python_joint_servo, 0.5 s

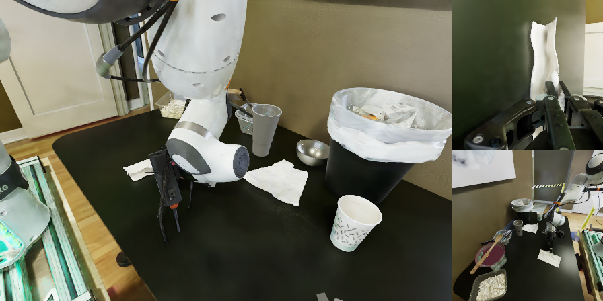R joints -62 54 38 -136 23 137 -53, 352 93 33, -19 86 -47, 3 48 88, 9. Camera 106 -489 497, 57 62 -55, 76 -65 5
arm.servo_j([-1.075, 0.945, 0.669, -2.365, 0.406, 2.395, -0.921])
arm.gripper.move(0.009)

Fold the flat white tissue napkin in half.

arm.servo_j([-1.075, 0.944, 0.669, -2.366, 0.410, 2.395, -0.921])
arm.gripper.move(0.019)
